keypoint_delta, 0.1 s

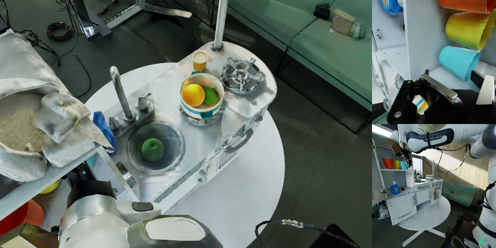R -182 513 169, -33 66 67, -51 -72 47, 89. Camera 1177, 0 89 46, 100 0 0

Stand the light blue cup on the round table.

R489499507494495506498499497
